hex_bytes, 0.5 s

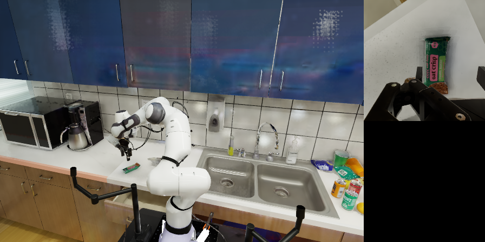R -390 809 1322, -1 100 1, -68 -2 74, 74. Camera 1102, 0 37 93, 100 0 0

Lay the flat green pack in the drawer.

7F480E7F67F580881D249
